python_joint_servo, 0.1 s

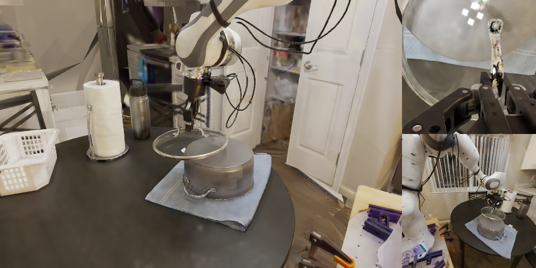R joints -4 22 -6 -112 12 139 -38, 639 -89 197, 11 7 -99, -37 93 2, 15. Camera 143 567 539, 52 -75 -41, -82 -57 0
arm.servo_j([-0.066, 0.386, -0.099, -1.947, 0.214, 2.430, -0.671])
arm.gripper.move(0.015)

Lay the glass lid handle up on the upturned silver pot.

arm.servo_j([-0.100, 0.243, -0.105, -2.128, 0.245, 2.518, -0.731])
arm.gripper.move(0.000)
